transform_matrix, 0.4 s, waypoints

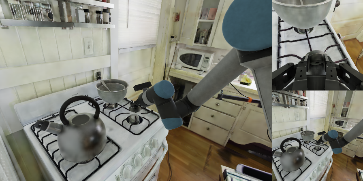R 621 -246 109, 59 -44 -67, -56 -83 5, 29. Camera 386 372 519, 32 -84 -43, -92 -38 5
matrix: 0.575 -0.563 0.594 0.621 -0.352 -0.825 -0.442 -0.246 0.738 0.045 -0.673 0.109; gripper: 0.029

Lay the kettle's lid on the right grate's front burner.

matrix: 0.577 -0.562 0.592 0.620 -0.357 -0.826 -0.436 -0.246 0.735 0.040 -0.677 0.083; gripper: 0.000
